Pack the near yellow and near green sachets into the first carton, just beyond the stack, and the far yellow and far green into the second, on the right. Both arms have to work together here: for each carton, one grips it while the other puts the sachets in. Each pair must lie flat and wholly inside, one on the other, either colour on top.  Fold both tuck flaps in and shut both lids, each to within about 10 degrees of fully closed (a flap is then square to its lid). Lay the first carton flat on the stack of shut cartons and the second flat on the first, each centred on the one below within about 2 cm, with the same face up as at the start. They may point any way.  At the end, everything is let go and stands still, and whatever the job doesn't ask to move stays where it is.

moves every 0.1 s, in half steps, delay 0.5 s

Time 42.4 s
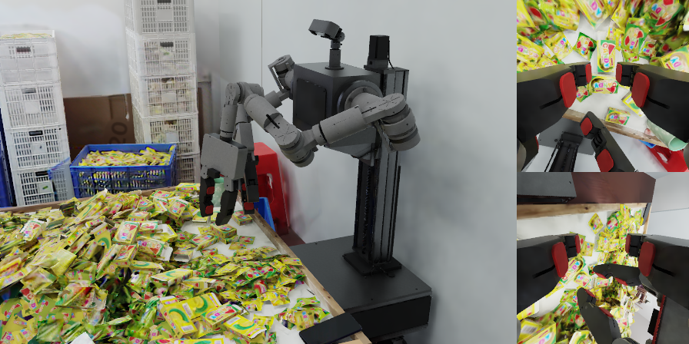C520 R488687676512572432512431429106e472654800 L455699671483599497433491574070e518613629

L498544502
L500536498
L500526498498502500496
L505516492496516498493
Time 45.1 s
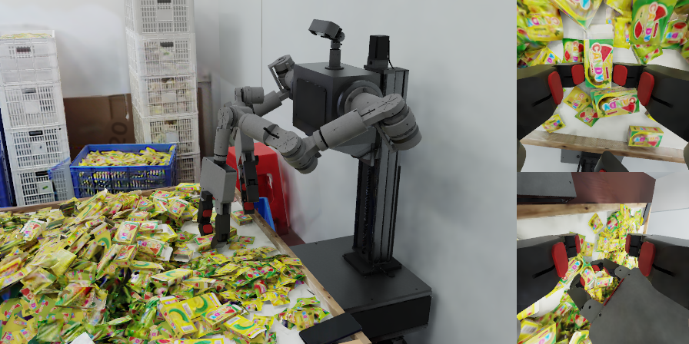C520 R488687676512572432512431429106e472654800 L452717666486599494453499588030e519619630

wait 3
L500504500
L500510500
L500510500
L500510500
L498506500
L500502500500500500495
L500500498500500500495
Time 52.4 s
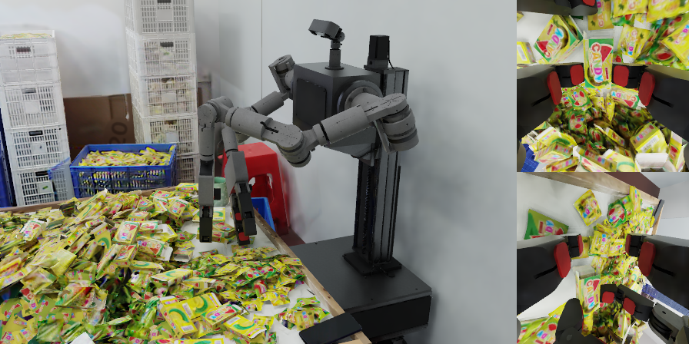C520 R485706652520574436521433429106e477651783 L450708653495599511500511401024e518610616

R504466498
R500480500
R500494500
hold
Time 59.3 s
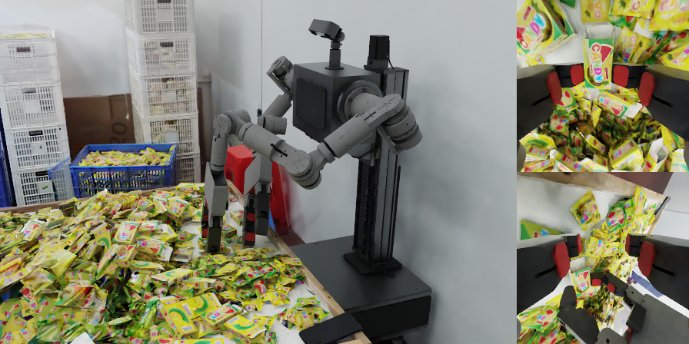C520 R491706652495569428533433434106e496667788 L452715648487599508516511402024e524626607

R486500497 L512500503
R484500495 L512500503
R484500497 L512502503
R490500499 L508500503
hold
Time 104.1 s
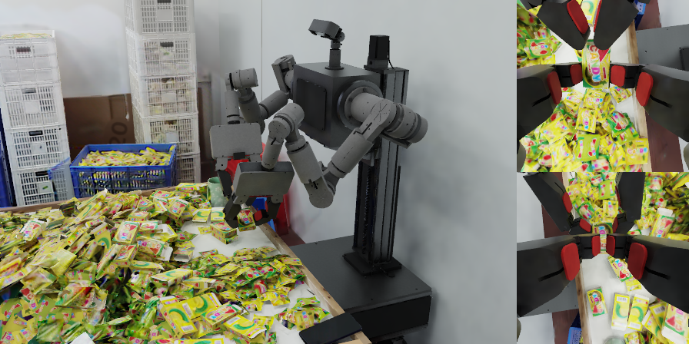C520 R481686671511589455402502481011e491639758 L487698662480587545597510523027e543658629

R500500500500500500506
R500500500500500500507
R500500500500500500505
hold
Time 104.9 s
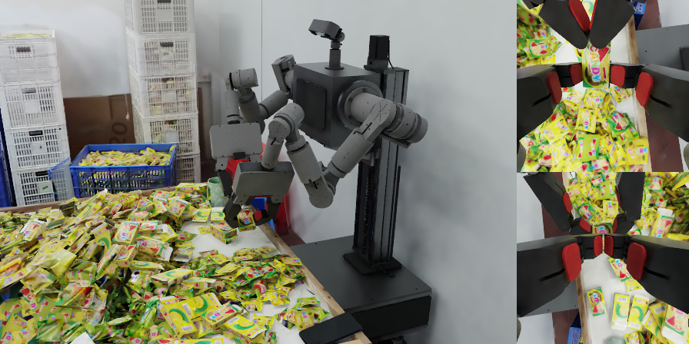C520 R481685671511589455402502481007e491639758 L487698662480587545597510523027e543658629

R500500500500500500507
R500500500500500500507
R500500500500500500507
R500500500500500500507
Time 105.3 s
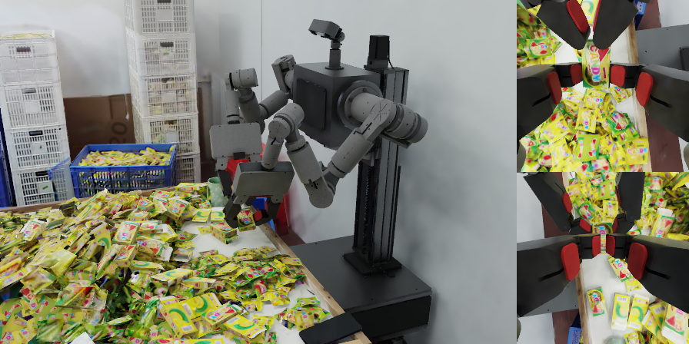C520 R481685671511589455402502481014e491639758 L487698662480587545597510523027e543658629

R500500500500500500507
R500500500500500500506
R500500500500500500505
hold
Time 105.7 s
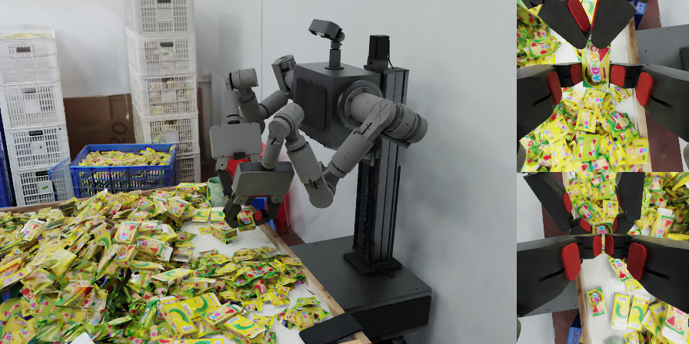C520 R481685671511589455402502481006e491639758 L487698662480587545597510523027e543658629

hold
hold
hold
hold
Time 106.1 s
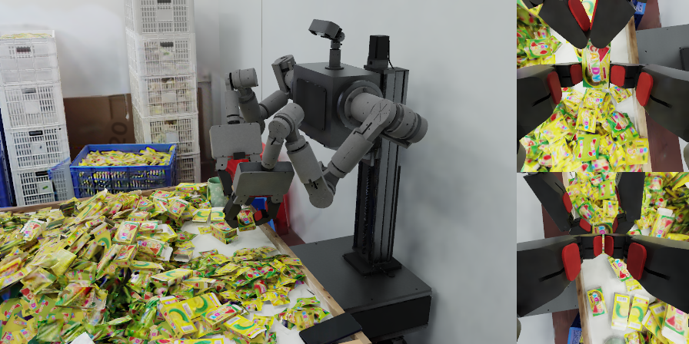C520 R481685671511589455402502481007e491639758 L487698662480587545597510523027e543658629

R500500500500500500507
R500500500500500500507
R500500500500500500507
R500500500500500500506
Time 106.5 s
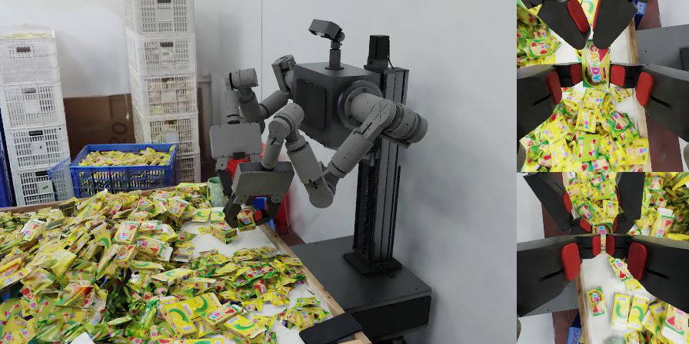C520 R481685671511589455402502481014e491639758 L487698662480587545597510523027e543658629

R500500500500500500506
R500500500500500500506
R500500500500500500506
R500500500500500500505
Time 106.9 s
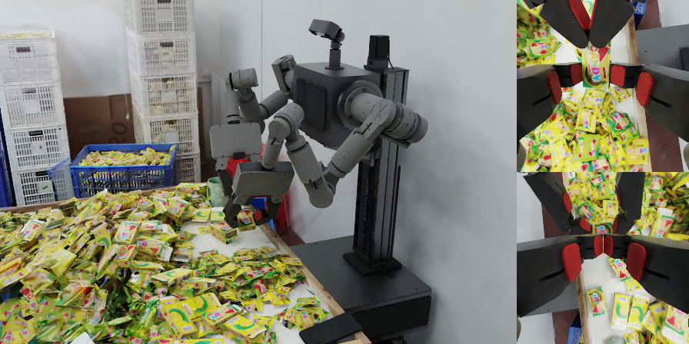C520 R481686671511589455402502481004e491639758 L487698662480587545597510523027e543658629

R500500500500500500507
R500500500500500500507
R500500500500500500507
R500500500500500500506
R500500500500500500505
hold
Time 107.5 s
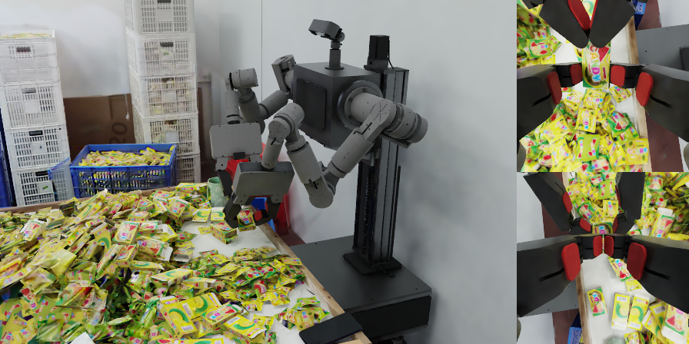C520 R481686671511589455402502481003e491639758 L487698662480587545597510523027e543658629

hold
hold
hold
hold
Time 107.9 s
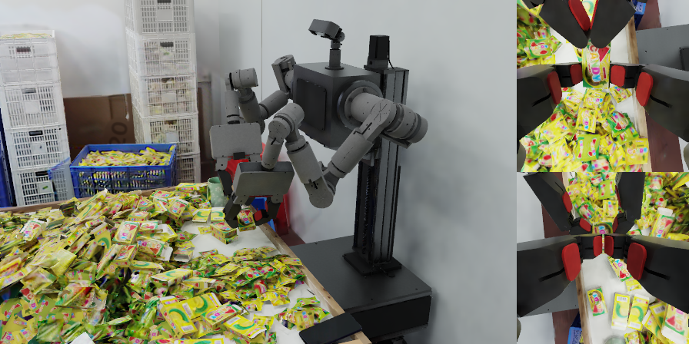C520 R481686671511589455402502481007e491639758 L487698662480587545597510523027e543658629

hold
hold
hold
R500500500500500500507
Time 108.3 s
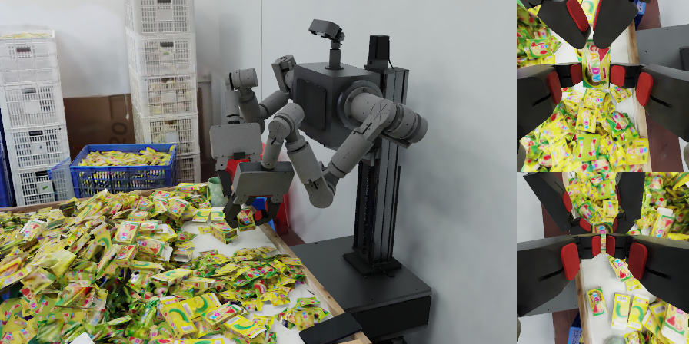C520 R481686671511589455402502481012e491639758 L487698662480587545597510523027e543658629

R500500500500500500507
R500500500500500500507
R500500500500500500507
R500500500500500500506
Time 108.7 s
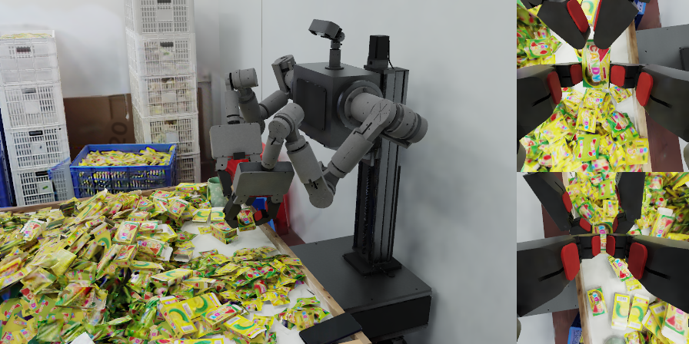C520 R481686671511589455402502481011e491639758 L487698662480587545597510523027e543658629

R500500500500500500505
hold
hold
hold
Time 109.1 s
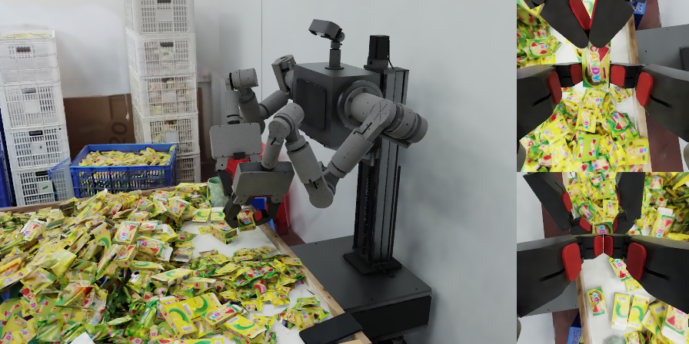C520 R481686671511589455402502481005e491639758 L487698662480587545597510523027e543658629

hold
R500500500500500500507
R500500500500500500507
R500500500500500500507
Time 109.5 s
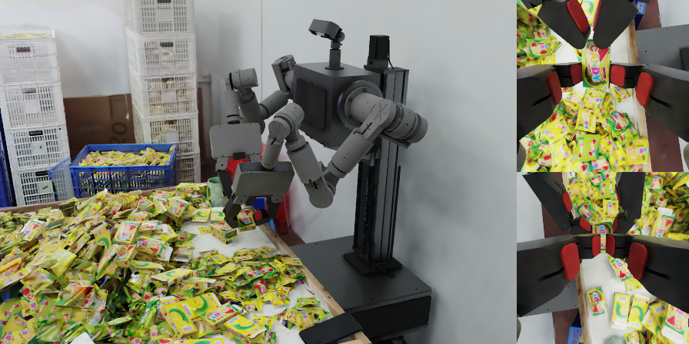C520 R481686671511589455402502481014e491639758 L487698662480587545597510523027e543658629

R500500500500500500506
R500500500500500500506
R500500500500500500506
R500500500500500500505
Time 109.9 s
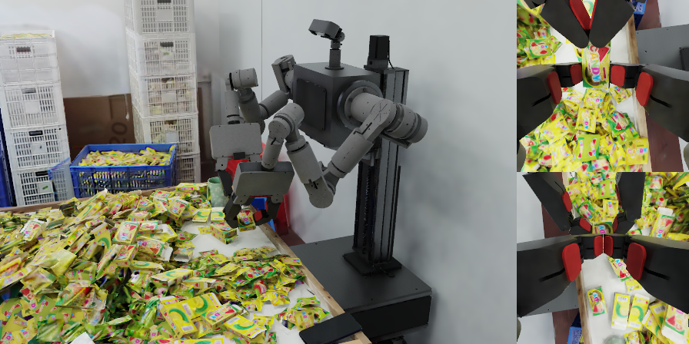C520 R481686671511589455402502481004e491639758 L487698662480587545597510523027e543658629

hold
R500500500500500500505
hold
hold
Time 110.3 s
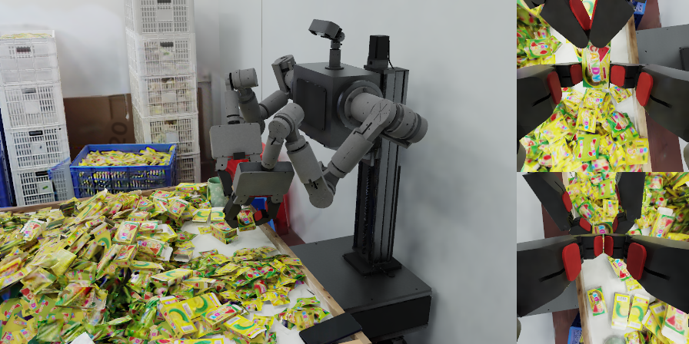C520 R481686671511589455402502481006e491639758 L487698662480587545597510523027e543658629

hold
hold
hold
R500498494498500498506
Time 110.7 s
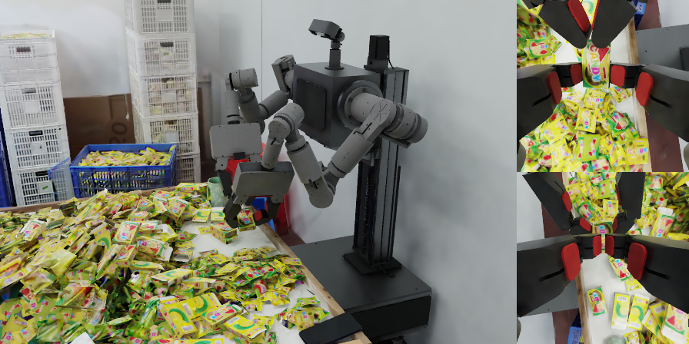C520 R481686671511589455402502481010e491639758 L487698662480587545597510523027e543658629

R503498488498500498507
R502502494500500498507
R500504498500500500507
R498504504498500500507
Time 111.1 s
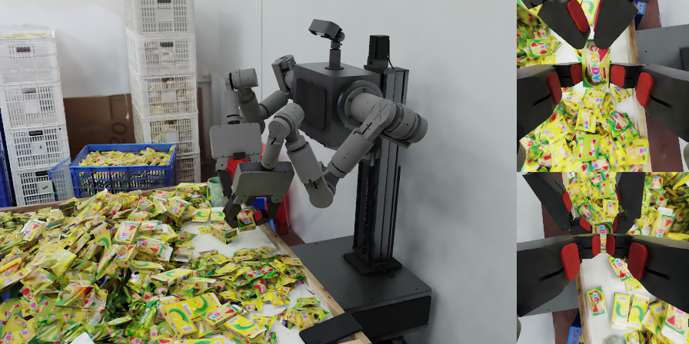C520 R481686671511589455402502481012e491639758 L487698662480587545597510523027e543658629

R499502508498500500505
R497502512
R497500512502500500505
R497498512502500500505e508500497
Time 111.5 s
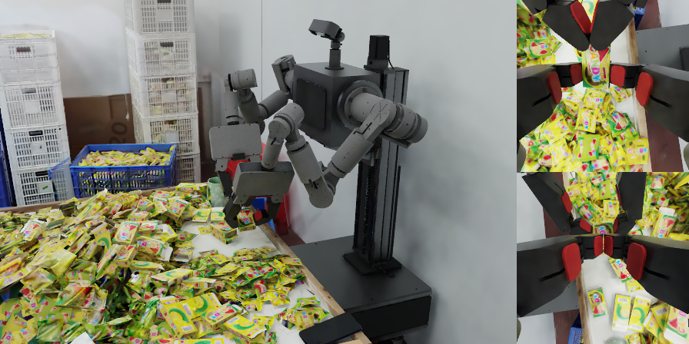C520 R482686670512589455402503481005e491639758 L487698662480587545597510523027e543658629

R497500514e510504499
R497500508
hold
hold
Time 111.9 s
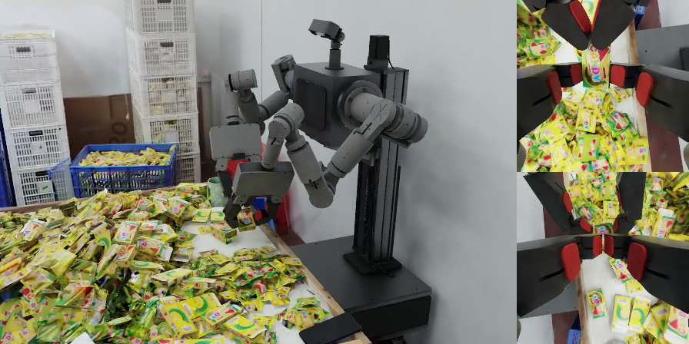C520 R482686671512588454402503480006e491640759 L487698662480587545597510523027e543658629

R500500500500500500506
R500500500500500500507
R498500500500500500507
R500500500500500500507
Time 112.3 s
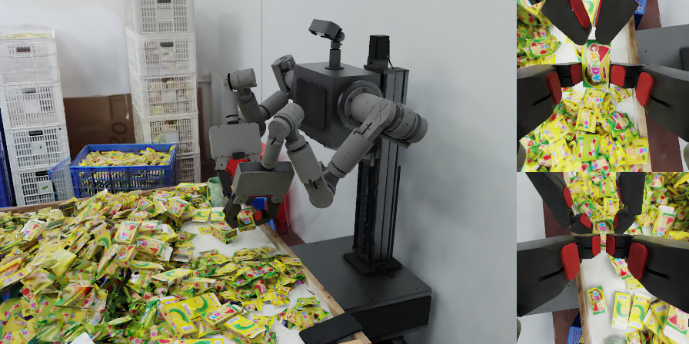C520 R481686673512588454402503480015e492640759 L487698662480587545597510523027e543658629

R500500500500500500507
R500500500500500500507
R500500500500500500507
R500500500500500500505
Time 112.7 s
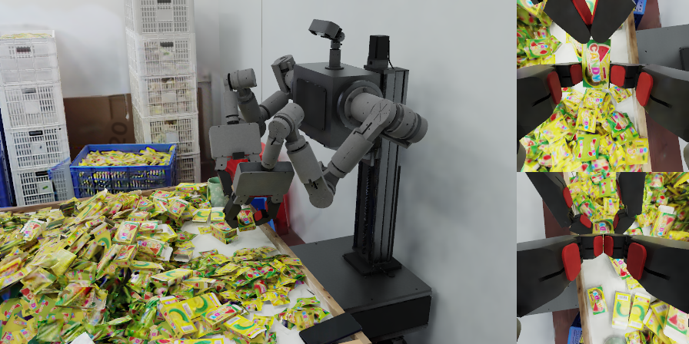C520 R481686673512588454402503480004e492640759 L487698662480587545597510523027e543658629

hold
hold
hold
hold
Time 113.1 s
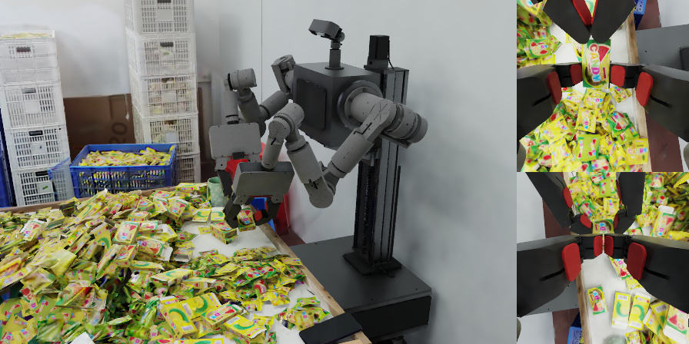C520 R481686673512588454402503480007e492640759 L487698662480587545597510523027e543658629

R500500500500500500507
R500500500500500500507
R500500500500500500507
R500500500500500500507
